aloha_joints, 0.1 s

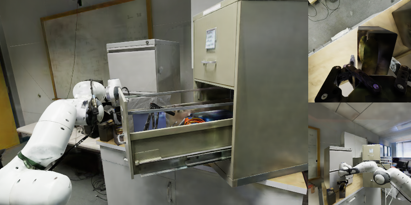R joints 22 50 4 -53 -9 106 53, 731 306 109, 11 -5 -99, 45 89 0, 77. Camera -181 -571 569, 81 54 -23, 54 -84 -6
[0.383, 0.866, 0.074, -0.927, -0.152, 1.846, 0.930, 0.94]

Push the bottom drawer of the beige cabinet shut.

[0.387, 0.855, 0.072, -0.941, -0.157, 1.849, 0.929, 0.94]
